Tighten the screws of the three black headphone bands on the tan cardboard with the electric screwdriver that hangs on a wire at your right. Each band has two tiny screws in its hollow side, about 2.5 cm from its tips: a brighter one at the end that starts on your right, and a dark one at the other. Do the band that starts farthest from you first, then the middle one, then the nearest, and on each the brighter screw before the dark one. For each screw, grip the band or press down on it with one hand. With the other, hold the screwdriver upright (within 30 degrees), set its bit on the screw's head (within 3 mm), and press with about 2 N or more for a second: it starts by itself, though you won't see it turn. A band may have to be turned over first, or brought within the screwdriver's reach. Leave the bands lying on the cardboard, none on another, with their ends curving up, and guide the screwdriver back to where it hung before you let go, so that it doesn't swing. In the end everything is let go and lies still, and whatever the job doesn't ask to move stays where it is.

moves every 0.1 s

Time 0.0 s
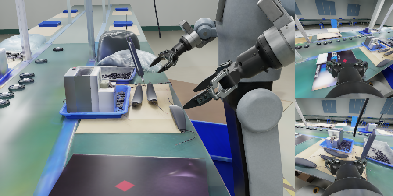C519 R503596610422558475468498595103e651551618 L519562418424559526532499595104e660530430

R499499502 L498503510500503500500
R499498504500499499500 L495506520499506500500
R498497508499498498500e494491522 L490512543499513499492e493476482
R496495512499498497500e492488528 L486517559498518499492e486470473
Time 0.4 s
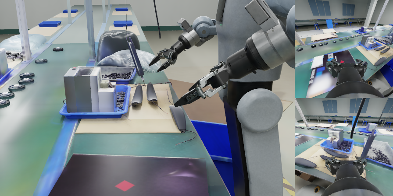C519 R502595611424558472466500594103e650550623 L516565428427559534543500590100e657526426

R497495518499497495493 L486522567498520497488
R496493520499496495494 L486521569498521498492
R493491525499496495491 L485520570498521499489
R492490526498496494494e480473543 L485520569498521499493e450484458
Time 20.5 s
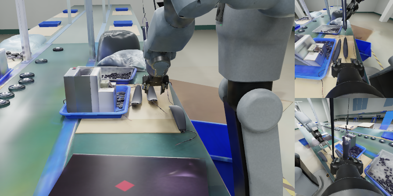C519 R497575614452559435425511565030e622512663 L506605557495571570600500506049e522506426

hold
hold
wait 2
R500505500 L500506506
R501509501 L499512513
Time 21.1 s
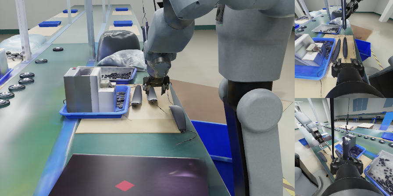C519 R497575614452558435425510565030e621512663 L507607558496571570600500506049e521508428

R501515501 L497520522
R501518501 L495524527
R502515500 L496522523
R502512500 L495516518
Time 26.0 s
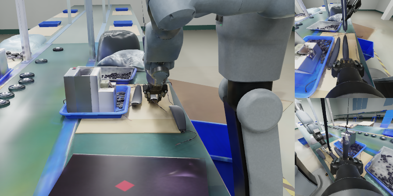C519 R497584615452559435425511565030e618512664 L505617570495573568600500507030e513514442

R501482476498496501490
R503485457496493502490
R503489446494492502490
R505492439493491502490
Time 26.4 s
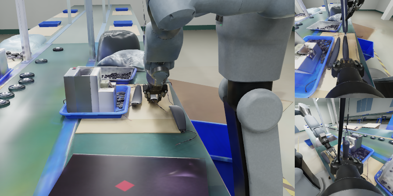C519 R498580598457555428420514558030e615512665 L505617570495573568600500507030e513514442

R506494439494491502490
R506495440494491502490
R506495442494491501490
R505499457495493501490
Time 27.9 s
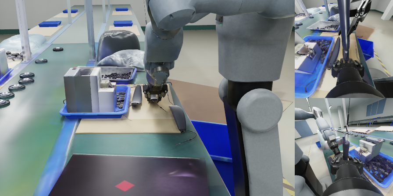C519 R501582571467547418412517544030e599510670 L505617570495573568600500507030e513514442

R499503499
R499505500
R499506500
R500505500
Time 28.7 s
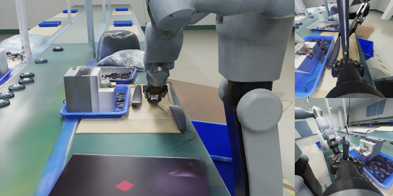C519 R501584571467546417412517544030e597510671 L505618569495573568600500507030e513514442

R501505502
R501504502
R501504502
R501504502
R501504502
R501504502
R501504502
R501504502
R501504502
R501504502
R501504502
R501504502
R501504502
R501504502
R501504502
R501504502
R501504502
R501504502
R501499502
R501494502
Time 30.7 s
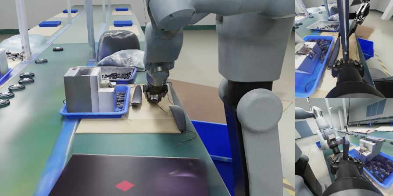C519 R501584571467546417412517544030e598510670 L505617570495573568600500507030e513514442

R500484506
R499475509501501500490 L499502498
R495476524502504501490 L500503496498500500514e498492504
R494482537504506501490 L501502495498500500506e498491503
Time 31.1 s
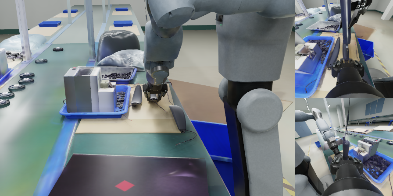C519 R501578578466549420414517547030e607511668 L505617570495573568600501507033e513512441

R492491550506507500490 L501491488499500500515
R490494555506508501490 L503484481500500499510
R491496558506509501490 L504479473500506505514
R492497559506509500490 L508478469500511511508
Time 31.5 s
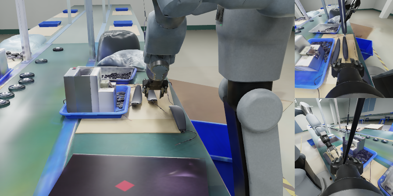C519 R499576599458556428419513557030e617513665 L505610562494572569600507501049e516505435

R492496558506509500490 L511482468500519519512
R492496559507509500490e513506494 L514488470499526525509
R493496557506508500490e510506495 L515492469499528527507
R491494555506508500490 L514492469499528528500
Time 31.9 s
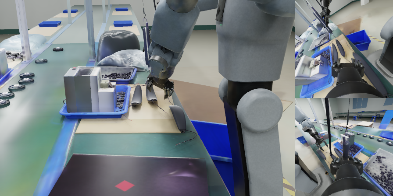C519 R497576622452562438426508567030e622514662 L509604551494570571584543466059e523494427

R493495542504506500490 L514493468499528528500
R495496529503504501490 L514493470500528528500e523485478
R498498513 L513495469499527529500e525490477
R499498506 L512496470500526529500
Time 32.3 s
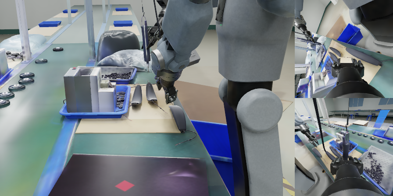C519 R495575631449564443429506570030e623514662 L514601538494567574536570439060e532487419

R499498501 L513496471500526529500
R499498501 L512498470499526530500
R499498501 L513499471500526530500
R499498501 L512500470500525530500e529499479
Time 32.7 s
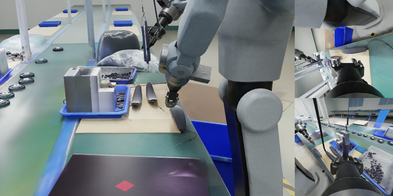C519 R495575631449564443429506570030e623514662 L519600527494565576475573436060e542484412

R499498501 L511503469499524530500e530501479
R499498501 L511503471500524530500
L511504472500524530500
L509506470500524531500
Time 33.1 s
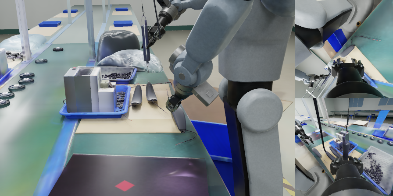C519 R495575631448564443429505570030e623514662 L524601516494562579424549456060e553484405

L508507469500523532500
L509508468499522532500
L508509476499519527500
L504510483500516523500
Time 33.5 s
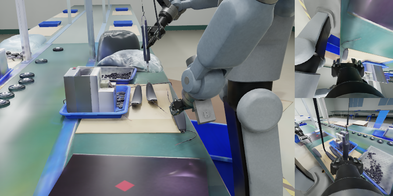C519 R495575631448564443429505570030e623514662 L528604506493559580401509486060e561485401

L501509492500509514500
L500509499500502505500
L500504502e502507497
L500502500e504505497
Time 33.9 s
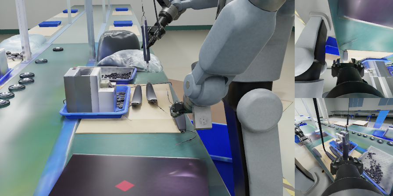C519 R495575631448564443429505570030e623514662 L528606505492558581400500491060e561488400

L500502498
L500502498
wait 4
L500504506
L500508511
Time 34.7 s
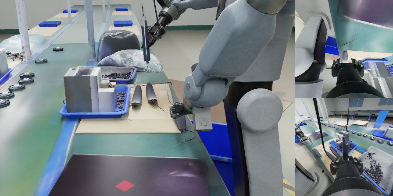C519 R495575631448564443429505570030e623514662 L528608506492558581400500490060e560490401

L499514520499501500495
L498519526499500500495
L499520529500500500494
L500520527
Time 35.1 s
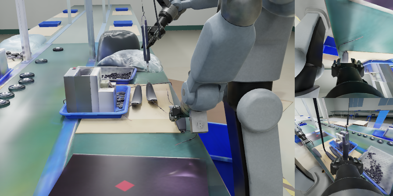C519 R495575631448564443429505570030e623514662 L527615516492559581400500490054e548495405

L499515520
L499511515
L499507509
L500504506
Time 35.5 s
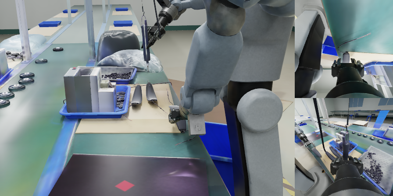C519 R495575631448564443429505570030e623514662 L527619522492559581400500490053e541500409

L499502503500500500460
L499501502500500500460
L499500501500500500460
L499500501500500500464
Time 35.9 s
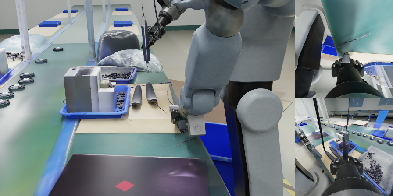C519 R495575631448564443429505570030e623514662 L527619522492559581401500490037e540501409

L499500501500501500464
L499500501500501500464
hold
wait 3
L500493500
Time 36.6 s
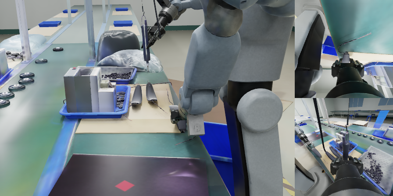C519 R495575631448564443429505570030e623514662 L526619522493559581400500491037e540500409

L500486500
L501471502501498498490
L502461503502497496490
L501460510505491486490
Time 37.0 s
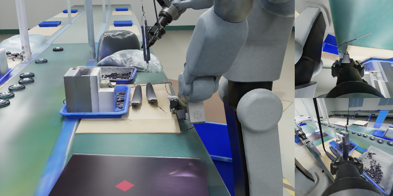C519 R495575631448564443429505570030e623514662 L526608523492558581401507486037e546494407

L500466514508485476490
L499472518510482470490
L497476519511479466490
L497479520511479463490
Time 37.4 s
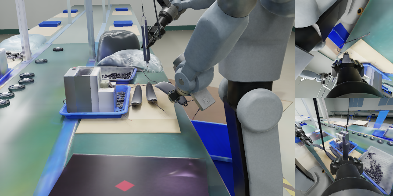C519 R495575631448564443429505570030e623514662 L524597530493549587423553464037e548493406

L498481520511481462490
L497482520511482462490
L497485519510483462490
L497487519510484461490
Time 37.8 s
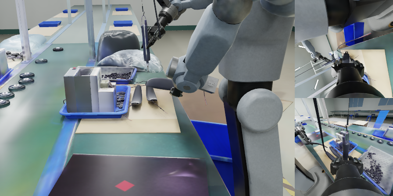C519 R495575631448564443429505570030e623514662 L523590538494539592476589461037e546497406

L497488519511485461490
L497491519510487460490
L497494519510488459490
L495497519510489460490e486520508
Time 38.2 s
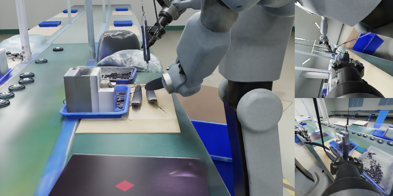C519 R495575631448564443429505570030e623514662 L522586546495528596539589476037e539502410

L496499518509490459490e487522509
L496500518509491459490
L497501519510492459490
L497504519509494458490
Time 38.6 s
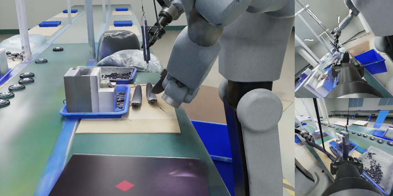C519 R495575631448564443429505570030e623514662 L520585554496516599586550495037e533510415

L496506518509495458490
L497511515507496464490e490527512
L499516512506497470490e498534506
L497521504504498482490
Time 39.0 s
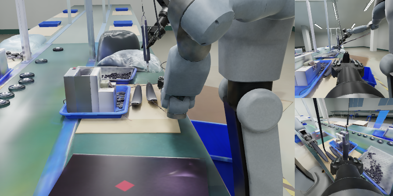C519 R495575631448564443429505570030e623514662 L519590560497508600600504503037e528519421

L499529498500500493490
L498533491497499498490e507520497
L500533487496500499490e511517493
L500533484494500499490
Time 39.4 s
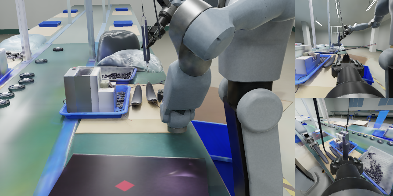C519 R495575631448564443429505570030e623514662 L519601557497511599600500503037e529526421

L500532485493500500490
L500530487492499500490
L500528488491499499490
L500520492492500499490
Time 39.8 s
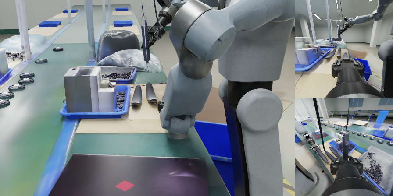C519 R495575631448564443429505570030e623514662 L519612552497522598600500503037e529527421

L500514494493500500490
L501507497496500500504
L502502498
L502500492492500500514
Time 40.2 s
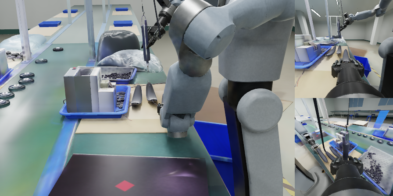C519 R495575631448564443429505570030e623514662 L519615551497529596600500503038e529523421

L502499486486500499513
L502491477477500499512
L505490469468501499505
L506480472474501499500
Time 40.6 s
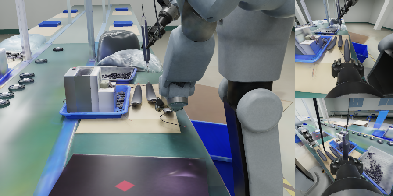C519 R495575631448564443429505570030e623514662 L518614540497561579600500504051e531505417

L508478476481501499500
L506486480489501499500
L504486490
L503495493
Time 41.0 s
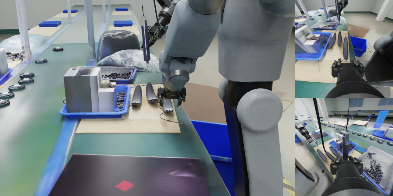C519 R495575631448564443429505570030e623514662 L519608533498571571600500503051e534493415

L502499498
L502500499
L502500499
L502500499
L502500499
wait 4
R504501490499499499490 L500505505
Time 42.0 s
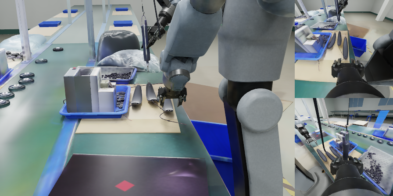C519 R495575631448564443429505570030e623514662 L520608533498571570600500503051e534493416

R508501479498498499490 L499510509
R514501462496495499490 L498516515500501500500
R519502452494493499490 L496519518
R521503447494492498490 L497516516
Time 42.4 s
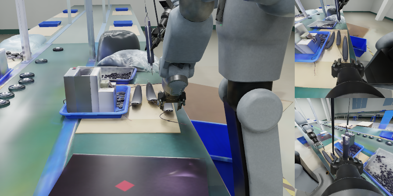C519 R500574617453561436425510565030e625514661 L520614538499571570600500502051e528498420

R522504448494492498490 L497512511
R522503447494492498490 L497507508
R522503447494492498490 L497505506
R520504451495493499490 L498502504
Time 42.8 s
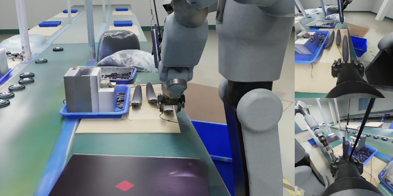C519 R508575597461556427419516556030e626514660 L519617541499571570600500502051e525500423

R519506456496494499490e499504500 L498501502
R513511473497496499490e497504501 L498500501
R507514487 L498500501
R502513497 L498500502
